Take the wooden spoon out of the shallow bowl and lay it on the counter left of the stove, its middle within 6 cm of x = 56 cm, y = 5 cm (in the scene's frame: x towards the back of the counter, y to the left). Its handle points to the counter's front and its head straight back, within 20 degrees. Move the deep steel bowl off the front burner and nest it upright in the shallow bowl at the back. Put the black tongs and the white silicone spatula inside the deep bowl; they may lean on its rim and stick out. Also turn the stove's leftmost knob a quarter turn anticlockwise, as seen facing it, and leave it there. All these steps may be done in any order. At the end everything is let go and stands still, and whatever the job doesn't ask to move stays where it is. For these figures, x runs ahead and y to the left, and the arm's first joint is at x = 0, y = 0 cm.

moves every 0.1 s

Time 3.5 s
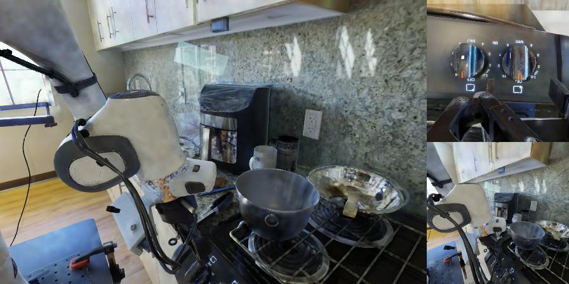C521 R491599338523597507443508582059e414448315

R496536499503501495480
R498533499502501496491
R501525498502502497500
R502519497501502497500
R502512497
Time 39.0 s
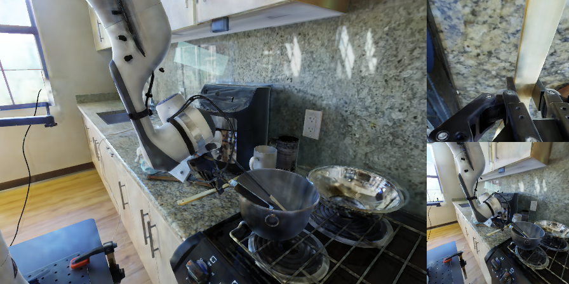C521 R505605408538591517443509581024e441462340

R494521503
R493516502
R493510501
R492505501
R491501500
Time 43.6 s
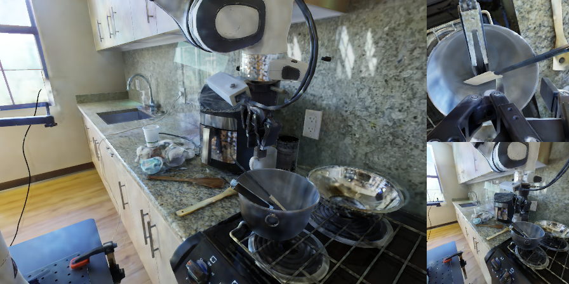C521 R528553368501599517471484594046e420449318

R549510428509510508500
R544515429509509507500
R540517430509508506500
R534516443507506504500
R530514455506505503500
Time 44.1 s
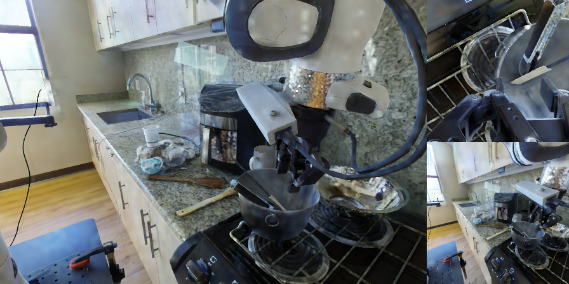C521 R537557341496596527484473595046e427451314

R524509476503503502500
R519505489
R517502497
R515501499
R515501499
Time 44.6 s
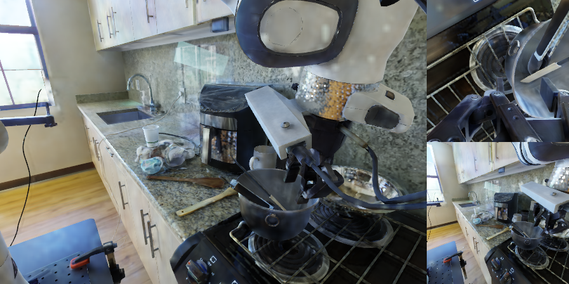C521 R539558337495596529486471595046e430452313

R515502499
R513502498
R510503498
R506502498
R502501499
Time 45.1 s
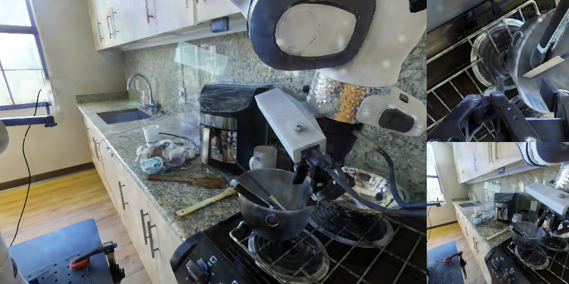C521 R542559337495596529487471595046e433453313

hold
R498498500
R498498500
R498498500
R498498500
R498498500
R498498499
R498498499
R498498499
R498499499
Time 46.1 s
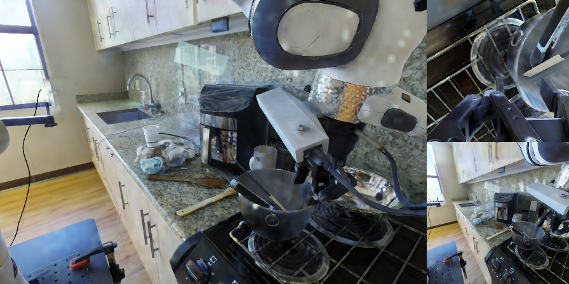C521 R543559337495596529486470595046e433453313

R498500500
R498501500
R498501500
R498501500
R498501500
R497514505
R497527509
R498537513501499499500
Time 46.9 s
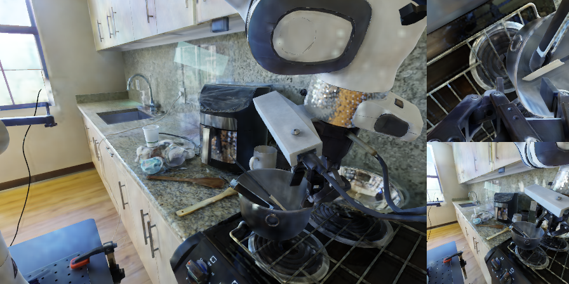C521 R541562338494595529486470594046e434453314

R502544516
R505543515
R506540513
R507533511
R508527509
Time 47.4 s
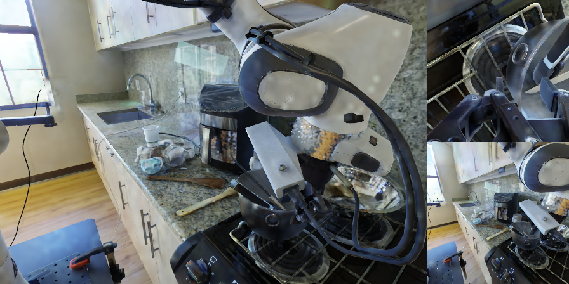C521 R539574342494595530486469594046e438455315

R508521507
R508517506
R508512505
R508509504
R508508504499501498460
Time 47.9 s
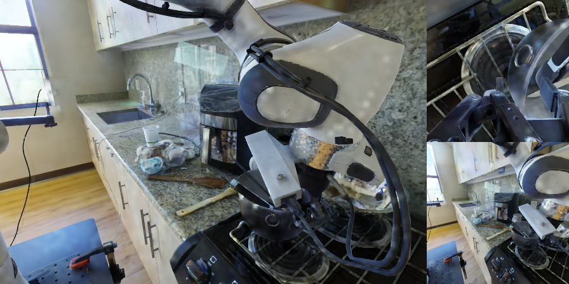C521 R539578343494595530486469594045e440456315

R508508504499501498460
R506507504499500499460
R504506502500500500468
R504503500500501500479
R505501499500501500489
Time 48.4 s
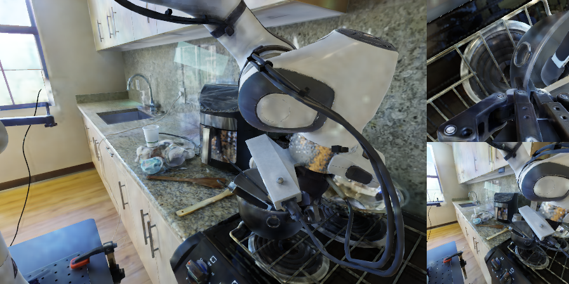C521 R540580344495595530485470594005e441457316

R503500500500501500495
R504497501
R505482502
R505469502500503500496
R507450504500505500496
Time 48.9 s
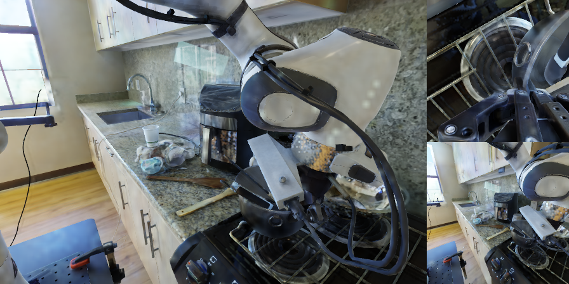C521 R542578344496595530486470594004e441457316

R506434505499507501496
R512426510499512501496
R518426514498517502496
R529441521497522502496
R539457525496526503496
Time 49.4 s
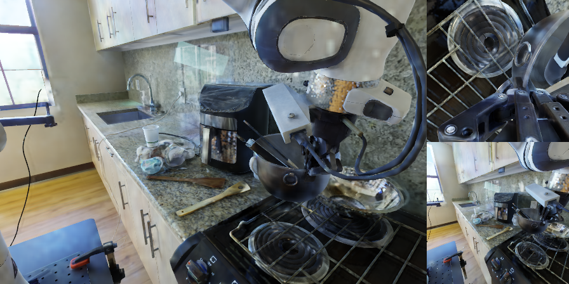C521 R551556350502595530503470595004e437455316

R548476529496528503496
R555490531496530503496
R561500532496530503496
R565503532496530503496
R563502529496528501496
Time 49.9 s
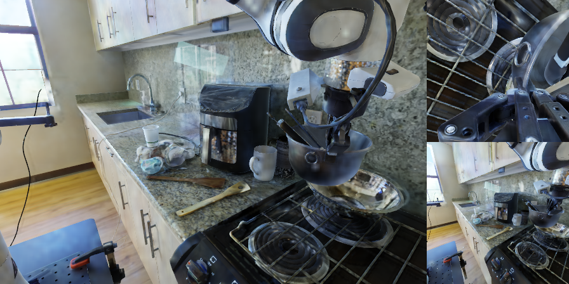C521 R568554362509596525537473589004e447461322

R559500525496525501496
R550497519497521500496
R543495515497518500496
R533493509497514501496
R526492505497511501496
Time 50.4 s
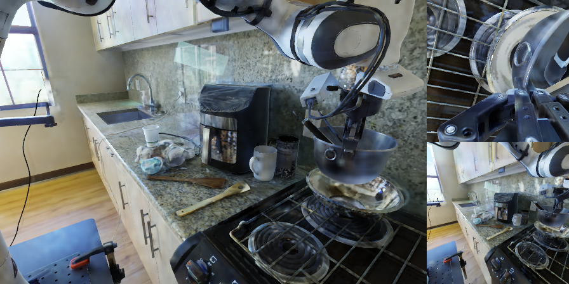C521 R582556370513597521556475579004e458471328

R518491501498508500496
R513491498498505500496
R508491496498504500496
R505491495498503500496
R504491495498503500496
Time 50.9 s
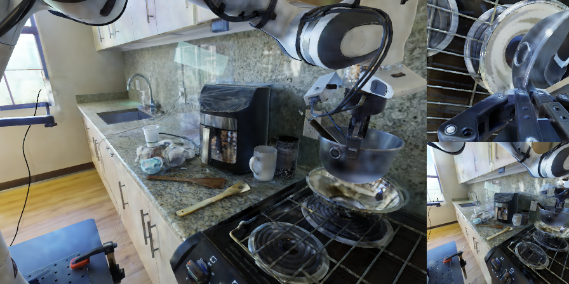C521 R585555371514597520559475577004e460474329

R504492495498502500496
R503493496
R502495497
R501498498
hold
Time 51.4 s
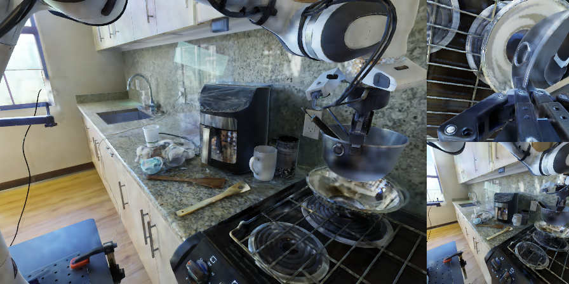C521 R586553370515597519560476576004e460474329

hold
hold
hold
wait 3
R501513501
R501527502
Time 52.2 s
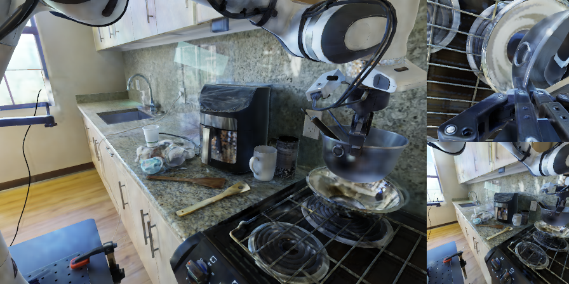C521 R586554370514597518560477576004e461475329

R502539503
R503547503
R501545504
R499539504
R498529504
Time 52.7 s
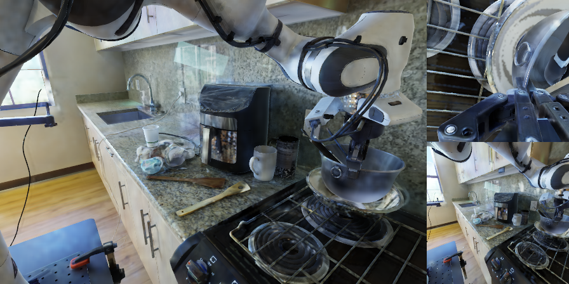C521 R588570369513598517561478576004e464479330

R497522504
R496517504
R496515504
R496513504
R496512504
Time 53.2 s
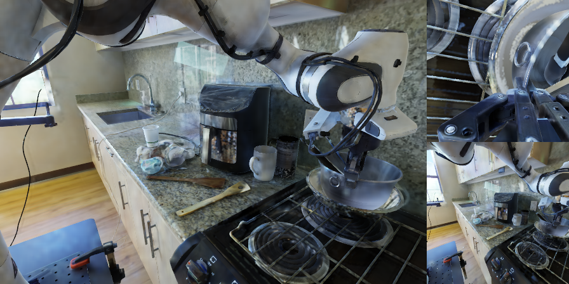C521 R588576369514598516562479576004e466481331

R496508504
R496505504
R495502504502498499533
R495500504502498499533
R494500503502498500531
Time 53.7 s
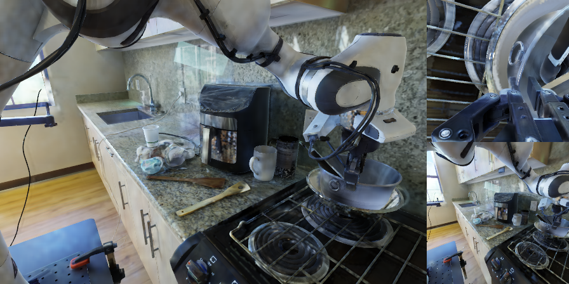C521 R589576370515597518561477576022e466482331

R492503501501499501520
R492504499500499501511
R492506497
R489490493
R487472490
